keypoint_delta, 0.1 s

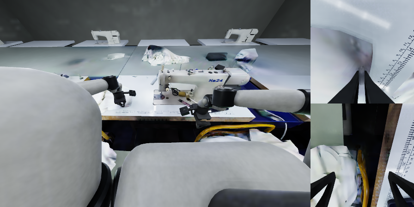R 235 448 283, 0 100 -1, -3 1 100, 89. L -241 466 422, 0 100 1, 35 1 -94, 8. Base. Camera 773, -1 73 69, 100 1 0

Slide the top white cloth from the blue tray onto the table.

L500501499497500507503500492 B500500500
